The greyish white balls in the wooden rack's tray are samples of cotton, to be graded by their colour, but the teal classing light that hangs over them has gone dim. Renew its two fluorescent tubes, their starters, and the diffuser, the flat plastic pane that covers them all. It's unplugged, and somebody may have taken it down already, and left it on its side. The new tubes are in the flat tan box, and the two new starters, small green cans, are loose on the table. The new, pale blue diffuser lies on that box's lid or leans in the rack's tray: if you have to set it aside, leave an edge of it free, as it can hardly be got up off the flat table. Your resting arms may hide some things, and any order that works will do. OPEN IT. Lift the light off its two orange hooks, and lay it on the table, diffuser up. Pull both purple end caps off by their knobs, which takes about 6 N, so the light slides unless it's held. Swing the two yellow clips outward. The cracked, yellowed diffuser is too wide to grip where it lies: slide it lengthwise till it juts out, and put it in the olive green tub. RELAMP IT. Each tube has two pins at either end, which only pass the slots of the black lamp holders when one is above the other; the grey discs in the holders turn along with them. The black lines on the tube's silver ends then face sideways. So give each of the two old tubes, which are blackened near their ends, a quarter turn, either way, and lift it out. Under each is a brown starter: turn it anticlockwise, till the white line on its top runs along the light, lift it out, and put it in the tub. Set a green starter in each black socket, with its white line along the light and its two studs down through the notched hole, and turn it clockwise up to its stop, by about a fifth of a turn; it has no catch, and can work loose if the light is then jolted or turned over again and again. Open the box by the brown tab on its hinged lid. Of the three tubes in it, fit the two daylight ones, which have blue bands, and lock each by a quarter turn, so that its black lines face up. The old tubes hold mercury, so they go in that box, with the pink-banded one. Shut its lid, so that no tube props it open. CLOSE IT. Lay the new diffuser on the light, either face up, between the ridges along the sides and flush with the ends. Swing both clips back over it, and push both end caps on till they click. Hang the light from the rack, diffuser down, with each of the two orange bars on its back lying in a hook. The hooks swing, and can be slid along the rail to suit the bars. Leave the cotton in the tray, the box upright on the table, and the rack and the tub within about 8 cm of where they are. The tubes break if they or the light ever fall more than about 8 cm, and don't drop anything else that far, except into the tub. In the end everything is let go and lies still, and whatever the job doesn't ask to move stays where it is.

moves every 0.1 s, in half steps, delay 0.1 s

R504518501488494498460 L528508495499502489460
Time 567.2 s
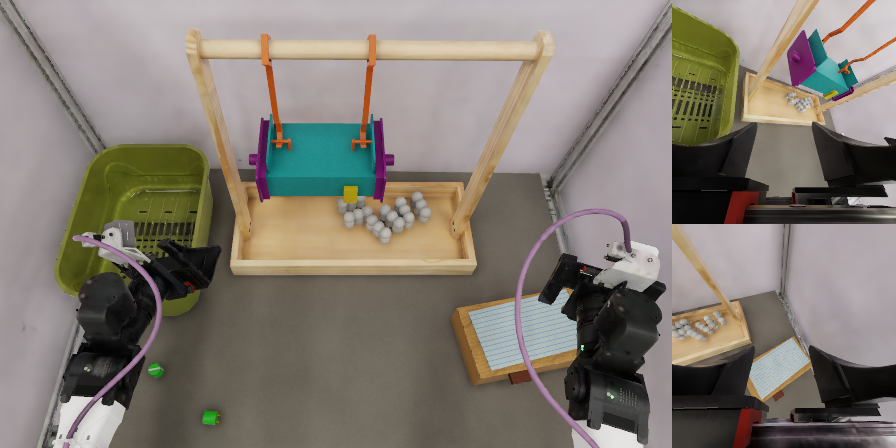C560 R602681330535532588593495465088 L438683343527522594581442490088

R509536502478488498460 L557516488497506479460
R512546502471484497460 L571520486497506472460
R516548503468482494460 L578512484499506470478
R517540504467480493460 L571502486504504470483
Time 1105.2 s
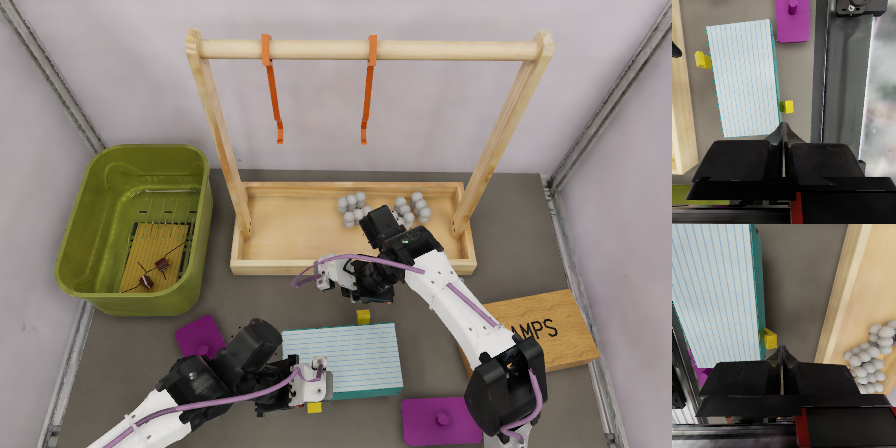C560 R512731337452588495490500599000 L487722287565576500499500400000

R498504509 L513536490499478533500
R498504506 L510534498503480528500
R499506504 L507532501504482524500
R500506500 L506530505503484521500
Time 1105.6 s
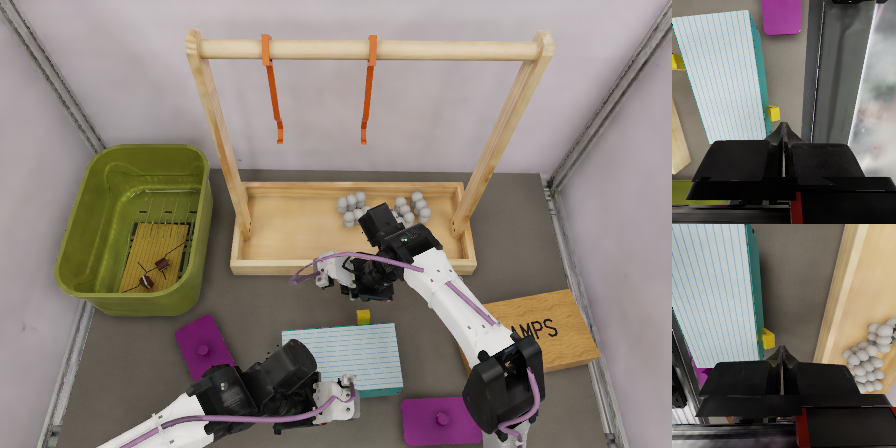C560 R511731338453588496491500600000 L489725282556583499501498400000

L508526506504484517500
L505522509504486514500
L505522509505486512500
L508520509505488512500
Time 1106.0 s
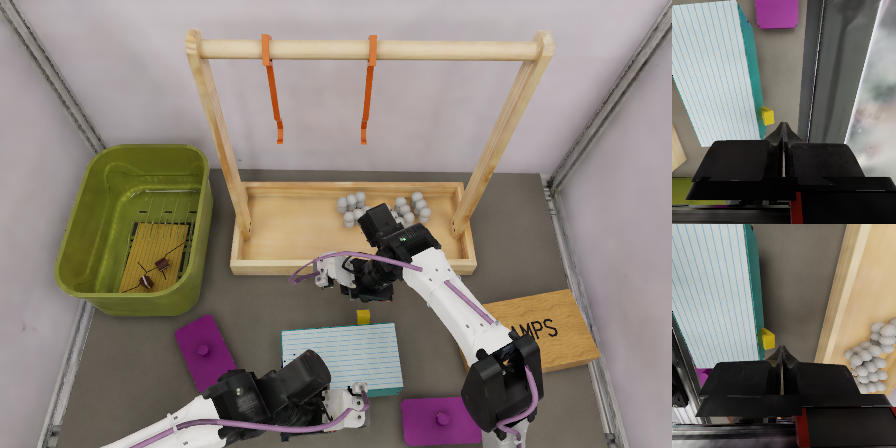C560 R512731338453588495491501600000 L491727280551586499502497400000

L508520509505488512500
L505518512505488512500
L502516517505488509500
L497512519506488508500
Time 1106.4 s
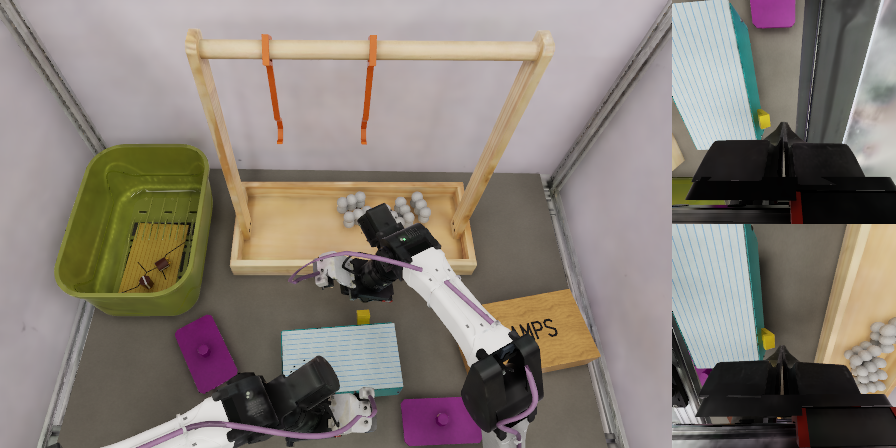C560 R512731338453588495491501600000 L492729279549587499503497400000

L497512519506488508500
L497512519508488506500
L497512519506490508500
L499510517506492505500
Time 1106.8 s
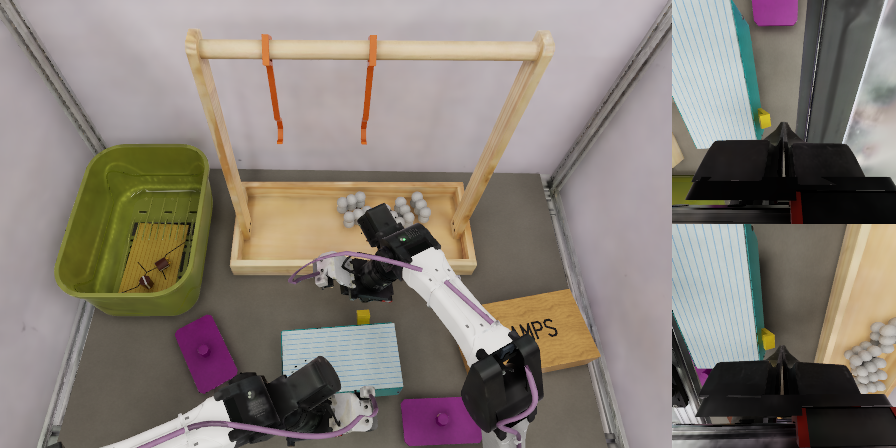C560 R512731338453588495491501600000 L492729279548588500504498400000

L500506513505494504500
L501502508
L503498505
L504498501
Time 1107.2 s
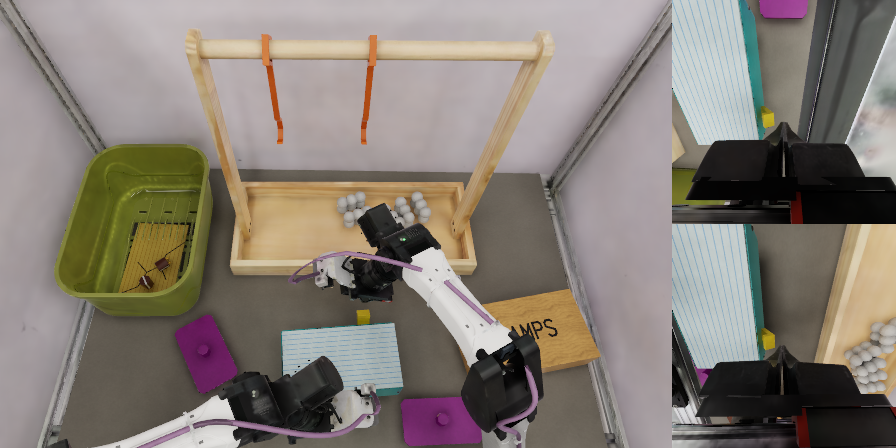C560 R512731338453588495491501600000 L492731281545589503508500400000

L504498501
L506498499
L504498498
hold
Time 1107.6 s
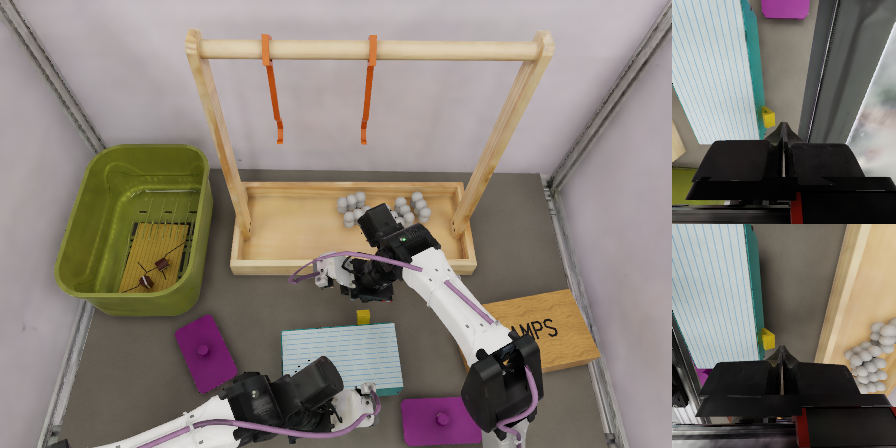C560 R512731338453588495491501600000 L492730281545589504508500400000

hold
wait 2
R491514511505500504500 L507514504501500496500
R482528524507498504500 L516528508504500493500
R486546517504498501500 L507548504501500496500
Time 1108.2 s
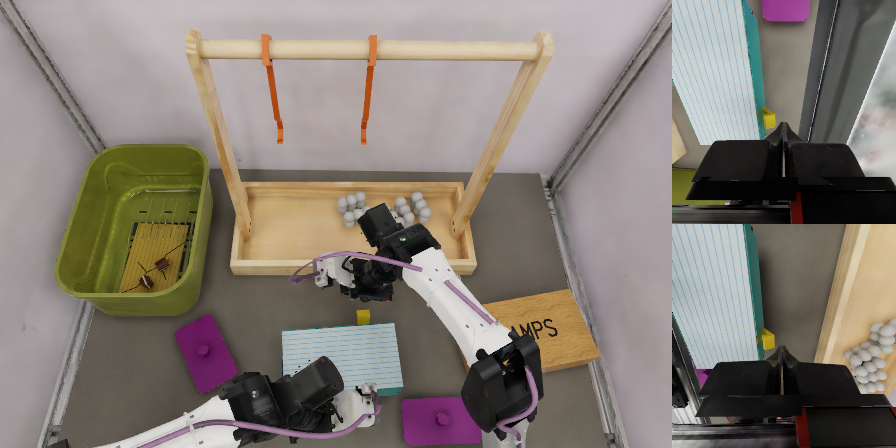C560 R511731339453588496491500600000 L493730281547588505508501400000

R494566501497498497500 L489568494496500505500
R502562491493500496500 L482558490494500508500
R505548488493500496500 L486538491495502506500
R504530495 L492520494
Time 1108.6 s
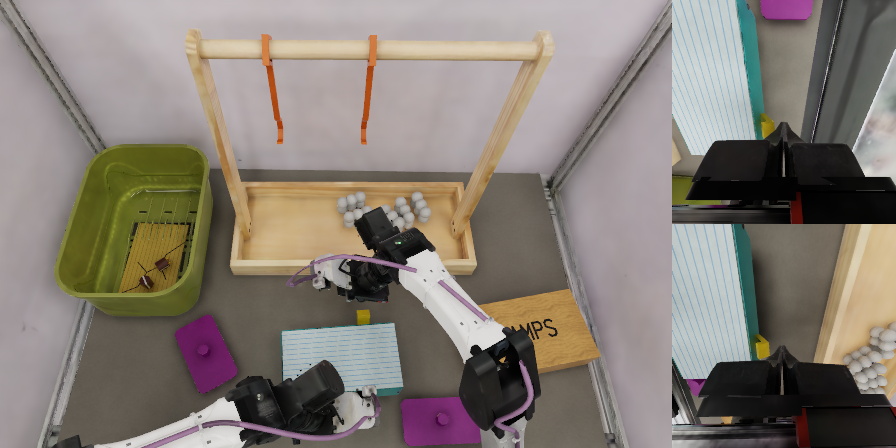C560 R510736340453588497491499600000 L493736281547588505508501400000

R503522497 L492516494
R504522483 L486518507496504505500
R506522471498502499500 L482518519496506505500
R506512458 L481512529496504505500
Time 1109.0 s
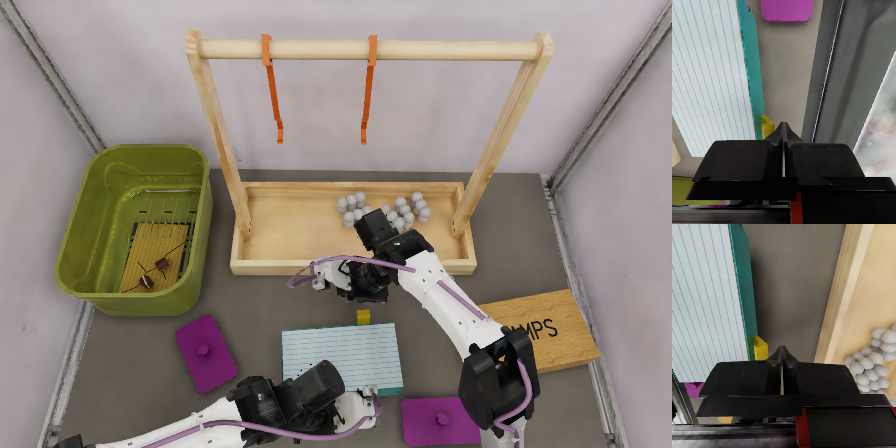C560 R510738339453588496491500600000 L494736282547588505508501400000

R505488457502502501500 L482504534496504505500
R504462461505502504500 L488494537499504502500
R504462451 L490488549503500503500
R505474460 L490492546506498502500
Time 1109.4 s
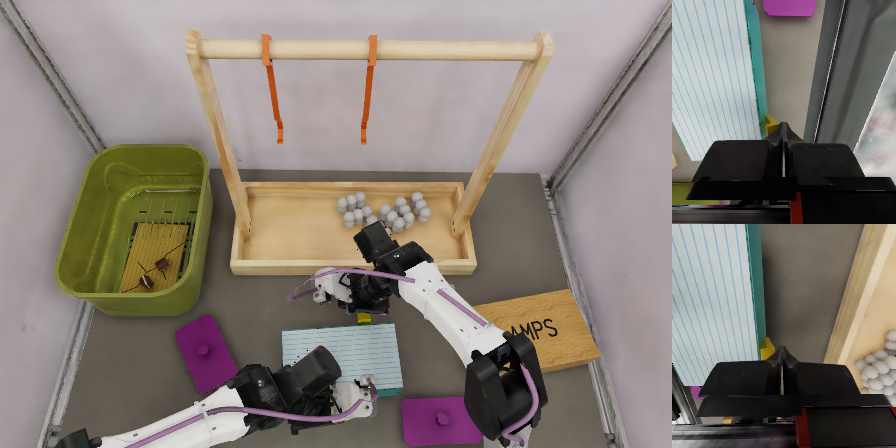C560 R510740335453588496490499600000 L493737285548588501507497400000

R506486468 L490496534506500505500
R505490481 L489500517505502504500
R506494484 L490500512505502504500
R510480491 L490488502503502505500
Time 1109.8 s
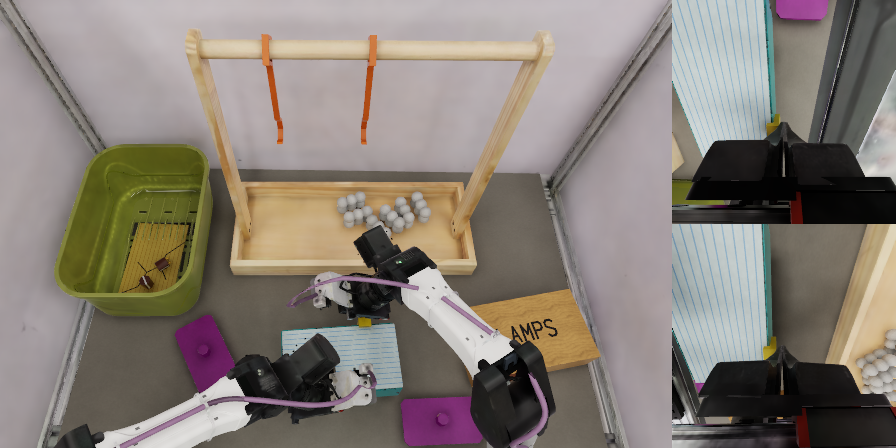C560 R510738332453588496490499599000 L493736289548588502508498400000

R514470496494502498500 L489478491502500507500
R511458506496502499500 L493466484503500505500
R506446521500502500500 L495458478
R505460519 L495466481
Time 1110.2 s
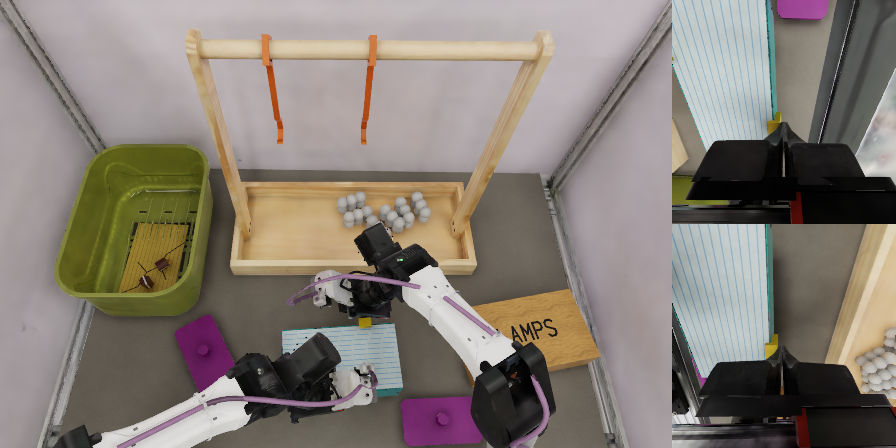C560 R510734332453588496490499600000 L493734289546589503507499400000

R505486509 L492472485
R510508500493502496500 L488482493
R510512500493502496500 L488486493
R509508505 L491486495
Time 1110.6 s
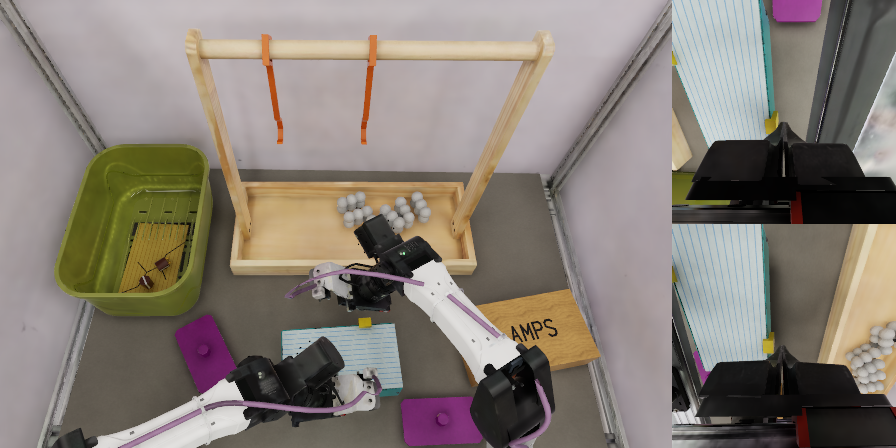C560 R510730333452588497490498600000 L493732287546589503506500400000

R508506506 L492486494
R505502507 L494486495
R503500505 L497490497
L498496499
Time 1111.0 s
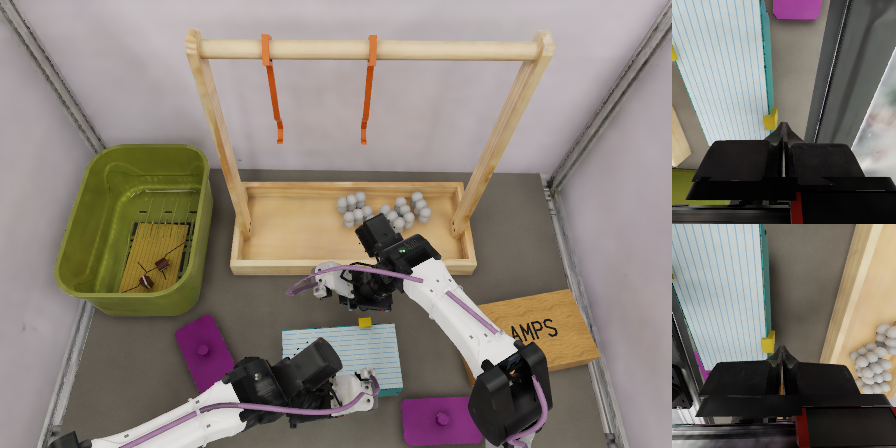C560 R511731334453588496491500600000 L492730287546589504508500400000

hold
hold
hold
R506496489495508496540 L473492498498498509540
R514494480492516491540 L444482495497492519540
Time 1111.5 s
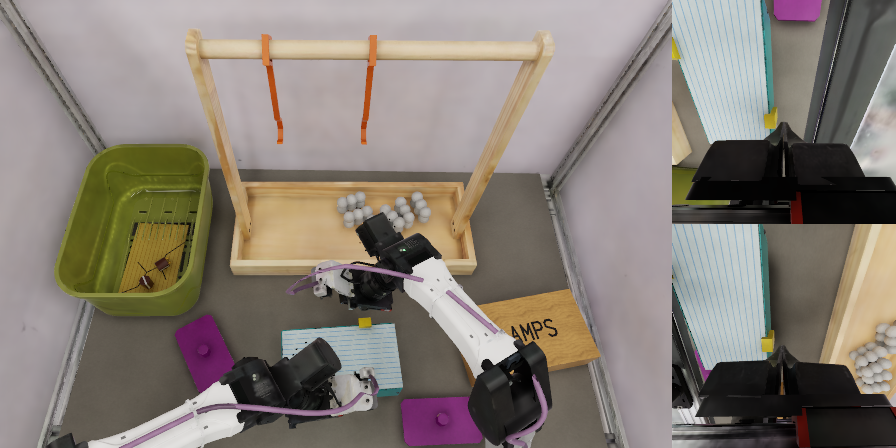C560 R511731334454588496492500600006 L491730286545589504508500400006

R521492471487524487537 L418472492497488529537
R520492475490522487507 L431476492496490523506
R527488473492526485500 L422476497495488527500
R528484469490528484500 L412476502494486532500
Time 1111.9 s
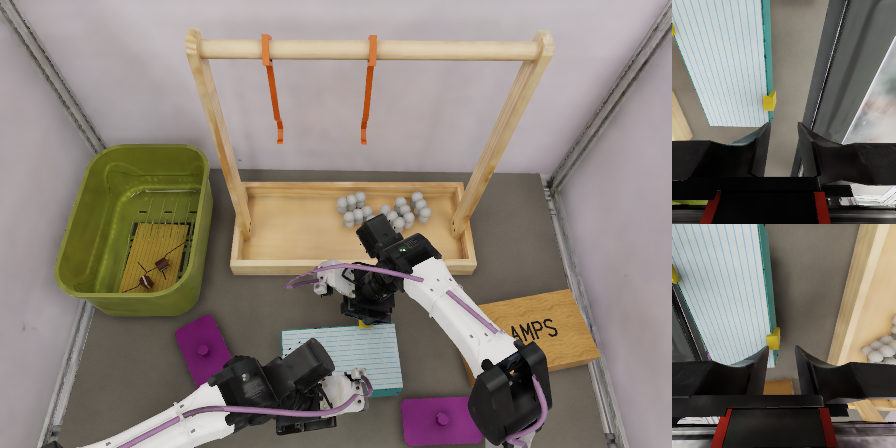C560 R513732331457590494499507600043 L484725285538593504511500401043

R533480463488530483500 L400470505495484535500
R531478463492526485500 L412474502496486530500
R530476460493528484500 L406478507494486532500
R533478457491530482500 L403480513495486535500
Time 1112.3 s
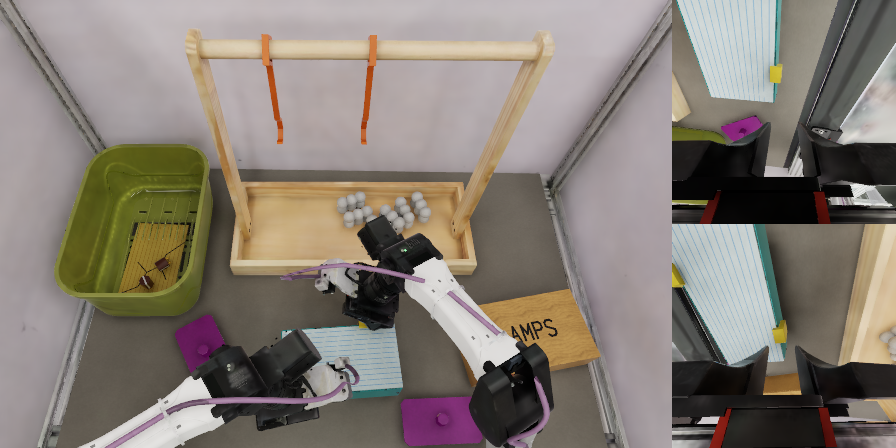C560 R516731329461592493512512599043 L474721286526596506518501402043

R535482451488532480500 L396476525495484537500
R531490456490526481500 L417484519494490532500
R534494453488528480500 L416496523492492535500
R538494448487530479500 L412508528488492539500
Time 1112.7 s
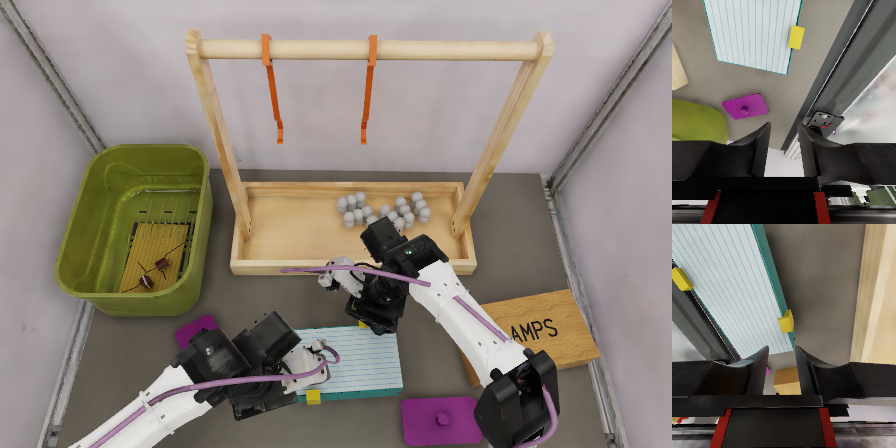C560 R519728325467594494526516595043 L462715290513599507528503404043

R540494445487532479500 L408510535488490542500
R543492442485536477500 L405514543488488542500
R544494443486538476500 L406518544485490543500
R543494448486536476500 L413520539486492538500
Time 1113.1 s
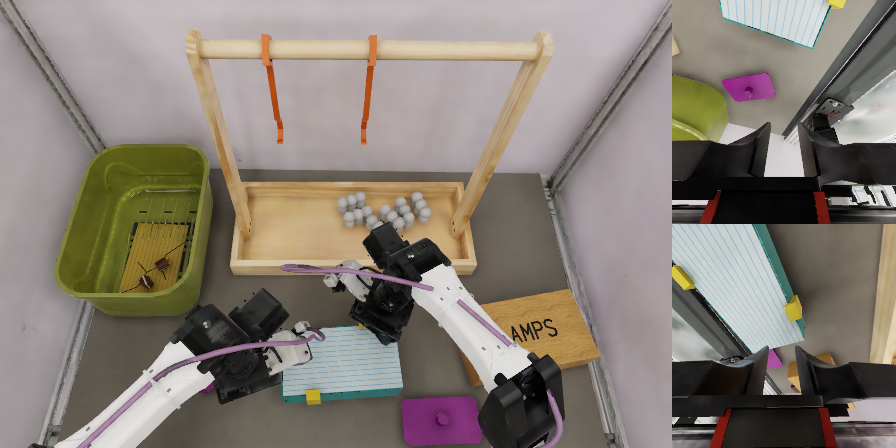C560 R523728319473596491542520589043 L450716297497600504537505407043

R543498448486536476500 L417528543484492538500
R546498447485536477500 L419534544482492537500
R546500447485534477500 L422538547481492536500
R545500449487534479500 L429550551480492533500
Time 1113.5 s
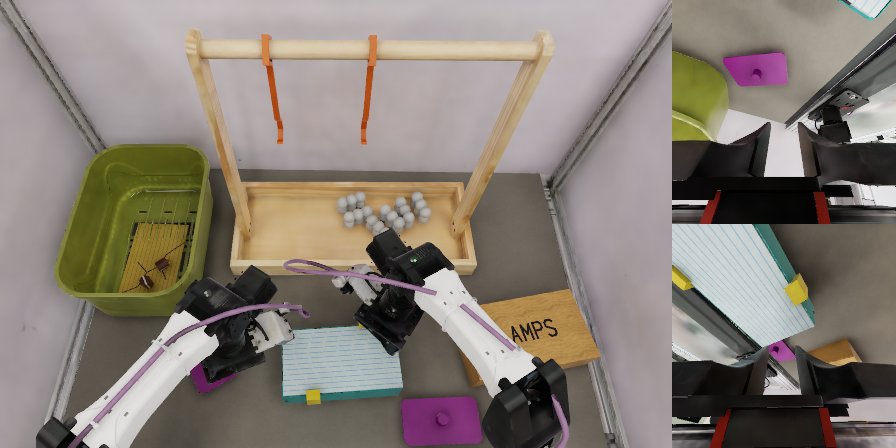C560 R527728314479597488556522580043 L440721305482598498544506410043

R542500452488532477500 L439558551480494530500
R545500452488534477500 L447564555481494529500
R539498462490526481500 L460550545485498521500
R540500461490528481500 L467556546487498518500
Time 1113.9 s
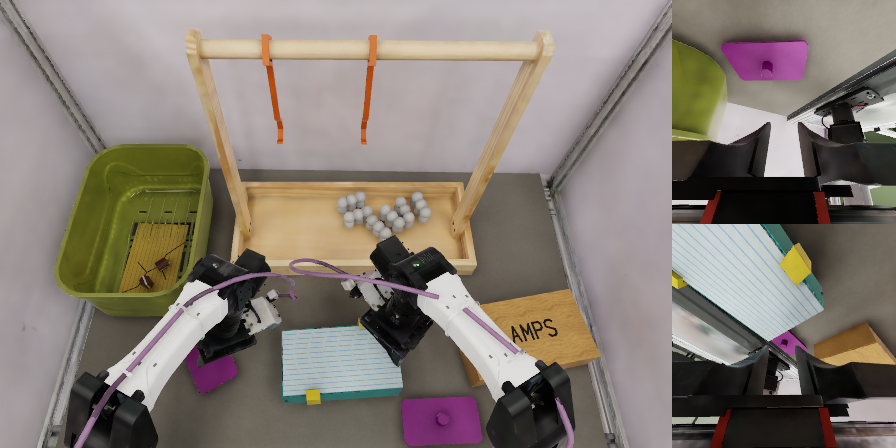C560 R530729309484597485566523571043 L434729312471595489548504412043

R540502458488528480500 L471560544487498515500
R544504451488530477500 L472572549487496515500
R537502458490524481500 L475562536488498514500
R544502453489528478500 L476568514485500511500
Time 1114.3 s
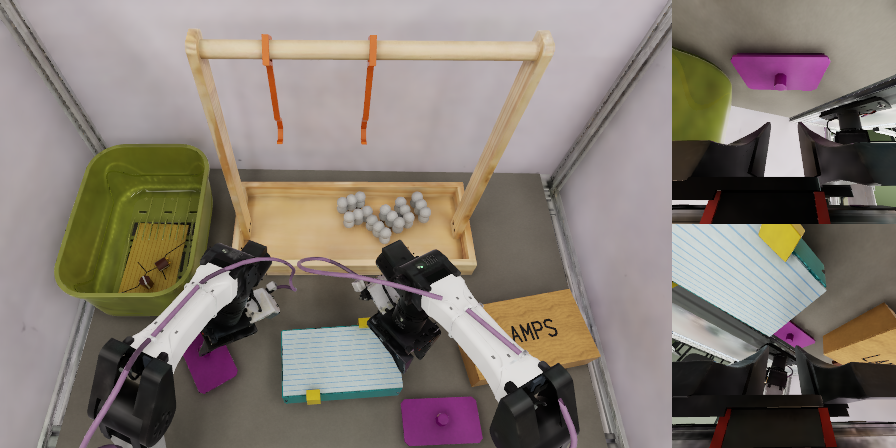C560 R534730305488597480577522560043 L431739320466592483551503414043

R548506449486534476500 L478570495485502508500
R557510438482542472500 L481558489484502507500
R558512434479546469500 L478548482482502509500
R558516434480546468500 L480528483484502507500
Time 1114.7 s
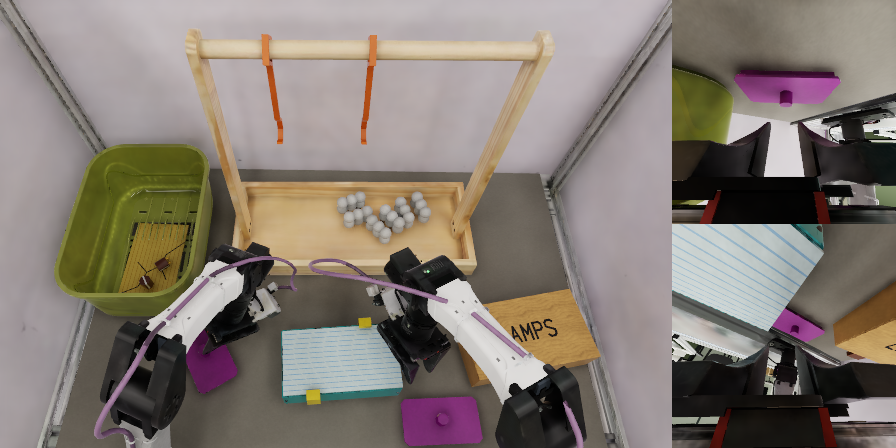C560 R537731300491596475586520547043 L431745321465592482552503414043

R558518434480546468500 L480516483488502505500
R556524435480546468500 L478512479486502507500
R555528437480546468500 L478512479486502507500
R554534441482542469500 L480510481486502507500
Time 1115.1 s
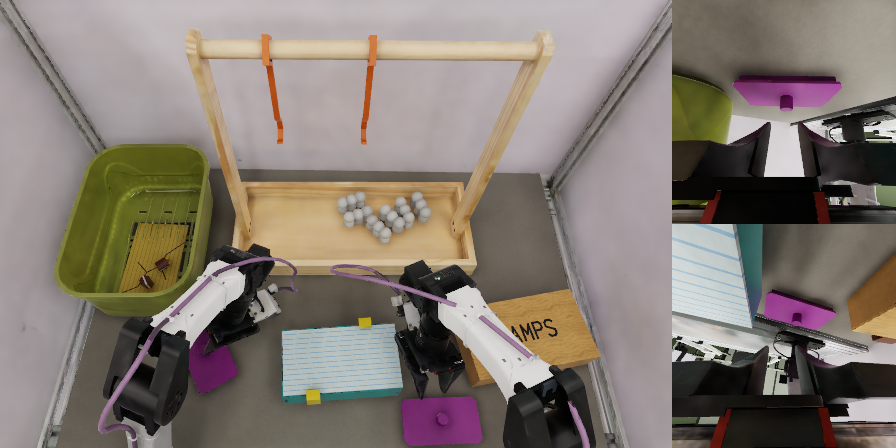C560 R544734293495594466596514526043 L431747321465592481552502414043

R549538447483534473500 L486508486491502505500
R541536456489526478500 L491504490492502504500
R531534469496516483500 L495500493
R522532477499510486500 L498498496
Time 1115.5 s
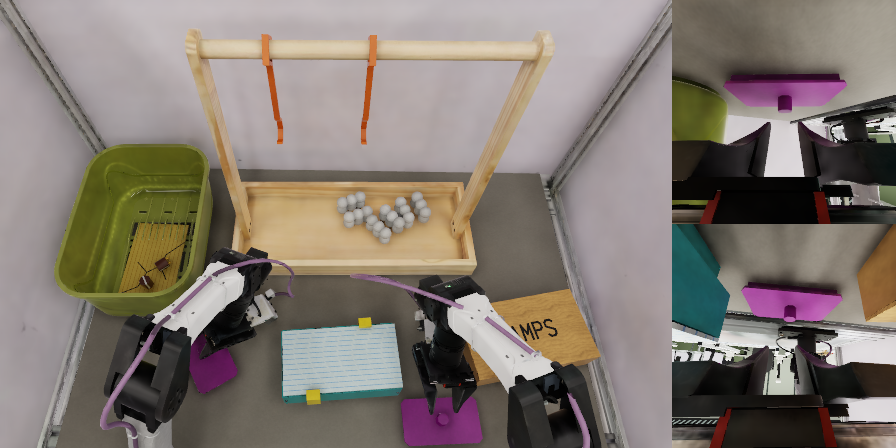C560 R549740286497590458599507508043 L429748319463590478551500414043

R518530481499504489500 L500496497
R517528483499502489500
R518526481498500490500
R518526481496500489500
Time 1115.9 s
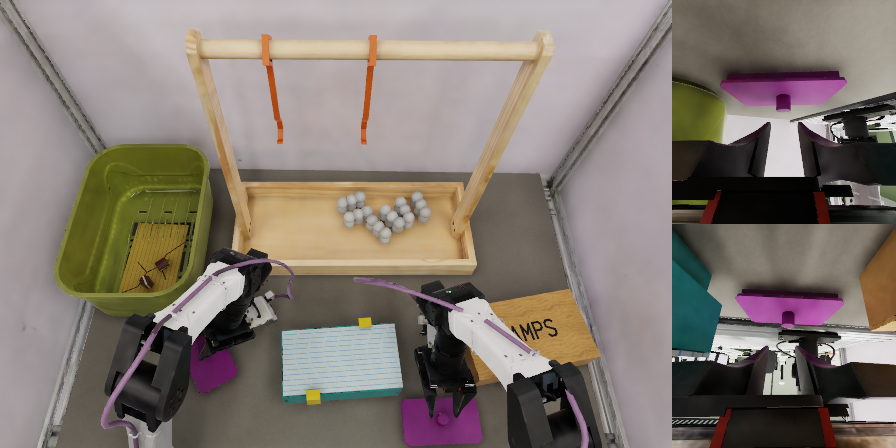C560 R549743286497591458600505505043 L428748318462589476551499414043

R519528480495500488500 L502498504
R519528480493500489500 L502498504
R521524478493500489500 L502498504
R519516480493500489500 L502498504
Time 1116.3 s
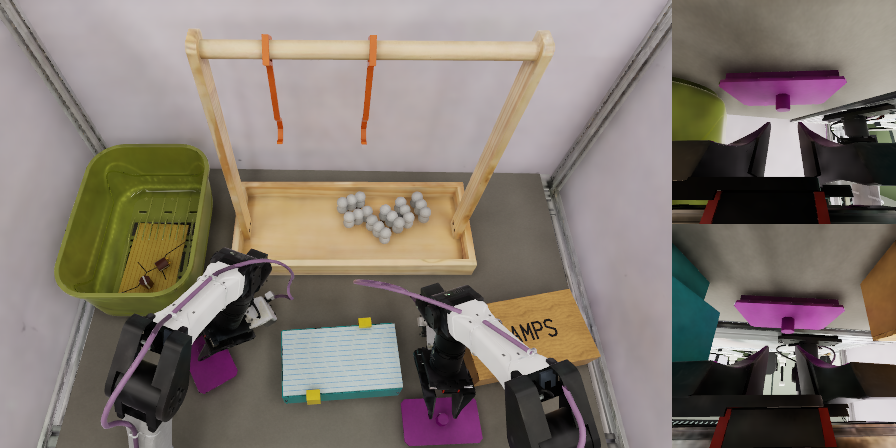C560 R549746285497591458600505505043 L428748318462589476551498414043

R519512480493500489500 L502498504
R518510478493500489500 L502498504
R518508478493500489500
R518508478493500489500
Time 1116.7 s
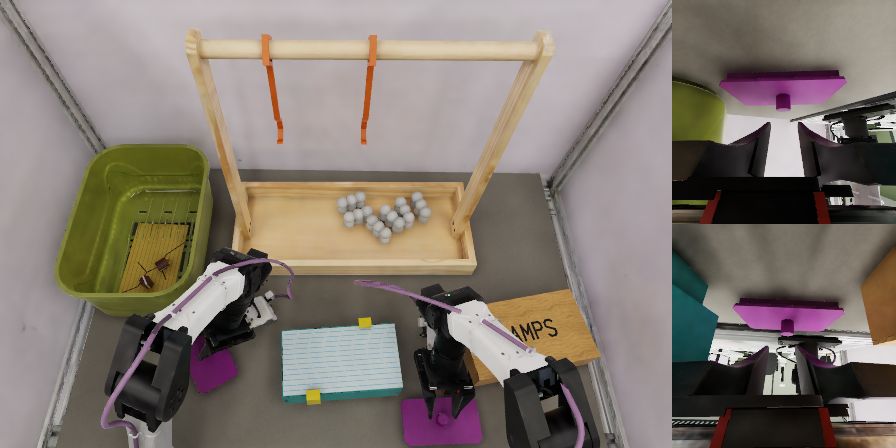C560 R550747285497591458600505504043 L428748319462589476551499414043

R517506480495500491500
R512504489496500492500
R507500495
hold
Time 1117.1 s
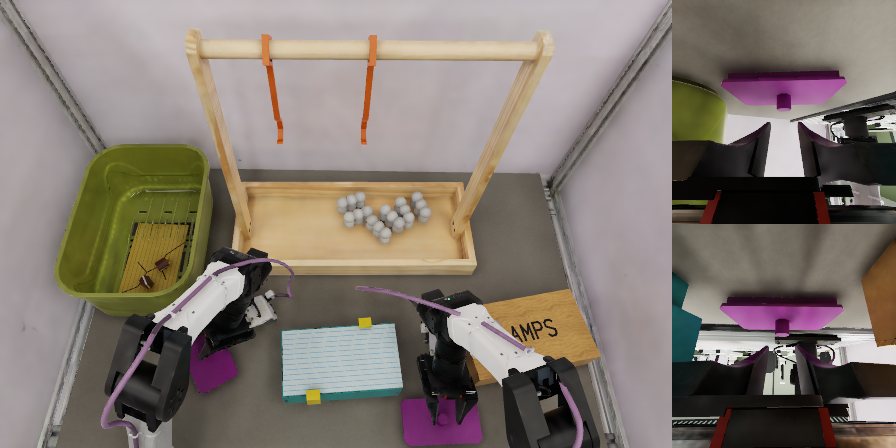C560 R552748283501590456600501504043 L428748319462589476551499414043

hold
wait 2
R496514505503500503500 L502516504503500500500
R492530509505500504500 L504530508506500499500
R494540508 L504542508
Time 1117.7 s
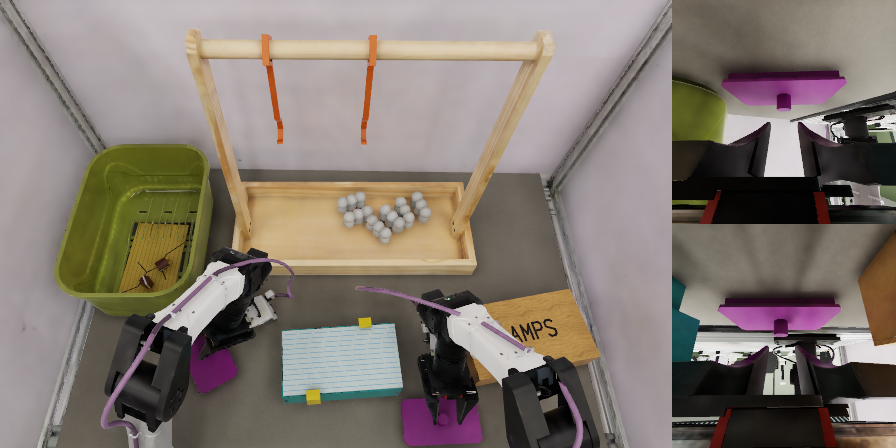C560 R552749283502590457600500504043 L429748319462590477551499414043

R494546508 L501550506
R497542503503500503500 L498552496499500502500
R497538500500500503500 L496550489496500502500
R497526500 L495538491
